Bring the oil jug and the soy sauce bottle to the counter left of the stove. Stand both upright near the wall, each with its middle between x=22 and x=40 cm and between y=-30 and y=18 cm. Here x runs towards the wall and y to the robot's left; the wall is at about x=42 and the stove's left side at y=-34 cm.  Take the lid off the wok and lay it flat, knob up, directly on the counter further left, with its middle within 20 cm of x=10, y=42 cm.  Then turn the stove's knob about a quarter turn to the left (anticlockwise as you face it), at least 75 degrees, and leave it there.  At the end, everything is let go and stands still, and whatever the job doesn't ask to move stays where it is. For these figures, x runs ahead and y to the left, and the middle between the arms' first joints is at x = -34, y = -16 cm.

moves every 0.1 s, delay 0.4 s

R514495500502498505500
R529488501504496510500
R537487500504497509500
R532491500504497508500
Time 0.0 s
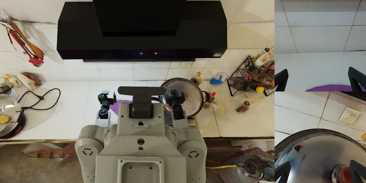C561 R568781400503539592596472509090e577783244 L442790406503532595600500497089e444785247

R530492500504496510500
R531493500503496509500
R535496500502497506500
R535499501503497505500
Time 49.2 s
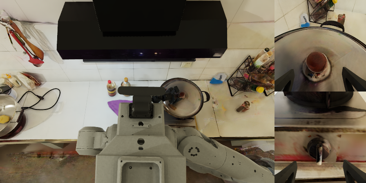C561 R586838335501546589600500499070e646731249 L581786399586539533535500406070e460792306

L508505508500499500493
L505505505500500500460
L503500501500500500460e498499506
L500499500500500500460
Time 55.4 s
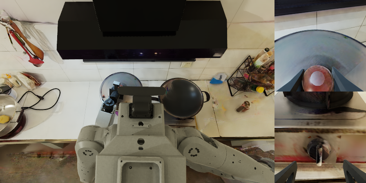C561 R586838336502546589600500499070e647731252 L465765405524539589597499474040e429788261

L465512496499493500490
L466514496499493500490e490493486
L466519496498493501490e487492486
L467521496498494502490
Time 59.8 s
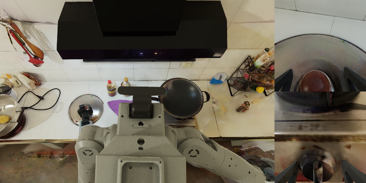C561 R586846347502545589600500497066e641741251 L379849403473537589596499529075e428788260

L500472493
L499462492
L499473494
L501480494
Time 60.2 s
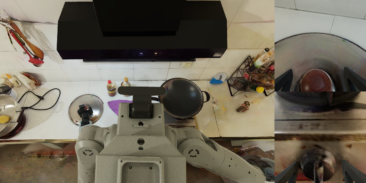C561 R586847347502546589600500498066e641741251 L379850403473538588596499529075e428788259

L501483492
L501484491
L500486493
L499489495
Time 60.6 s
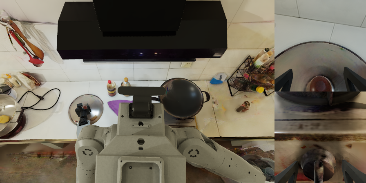C561 R586847347502546589600500498066e641741251 L378838400473538588596500530075e427785253

L501491496
L501492496
L500492496
L500493496
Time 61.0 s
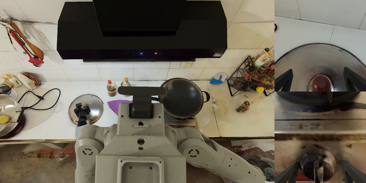C561 R586847347502546589600500498066e641741251 L378833398473538588596500529075e427784250

L500493496
L501495497
L500498498
hold
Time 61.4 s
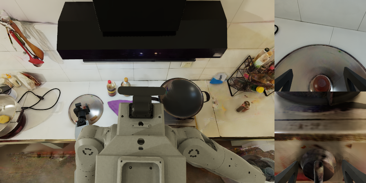C561 R586847347502546589600500498066e641741251 L378830397473538588596500529075e426783249

hold
hold
R500500500501500500494
R500500500501500500494
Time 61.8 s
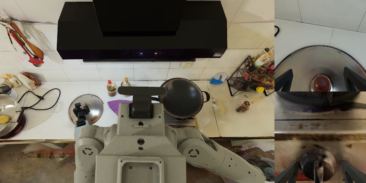C561 R586847347502546589600500498066e641741251 L378828396473538588596500529075e426783248

R500501500500501500488
R499500501500500500488
R500500500500500500488
R501500500500500499488
R501500500500500499494
R501500500500501500494
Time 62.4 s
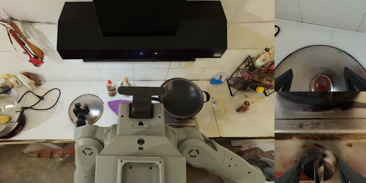C561 R586847347502546589600501498054e641742251 L378828396473538588596500529075e426783247

R501500500500493484494
R501500500500484468504
R501500500500481461500
R501499501500480461500e498500496
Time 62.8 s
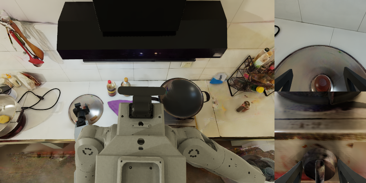C561 R586847347502546589600500498053e641742251 L378828396473538588596500529075e426783247

R502499502500480462500e496501493
R502500499500481462500
R503499500501482462500
R504498503501481461500
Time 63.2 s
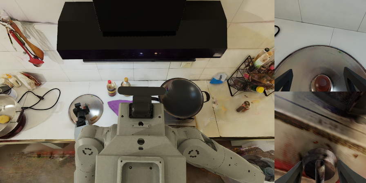C561 R585847346502546589589459520052e641742253 L378828396473538588596500529075e426783247

R505497505502481461504e503498505
R505496506502481461500e503498506
R503496503502490477500
R505495505502498492500
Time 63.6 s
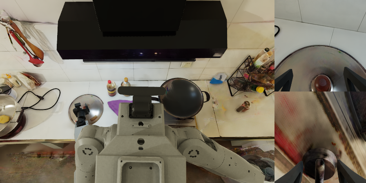C561 R584848346501547588546421541051e641742253 L378828396473538588596500529075e426783247

R503496504
R503496504
R503496504
R504496503
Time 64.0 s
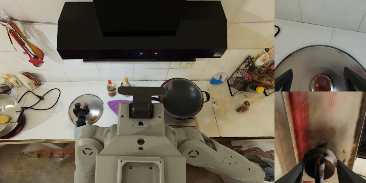C561 R584849345502547588503412547050e642742255 L378828396473538588596500529075e426783247

R503496503
R503497503
R503497503
R503497503502500499523
R503497503502500499523
R502499502500500499515
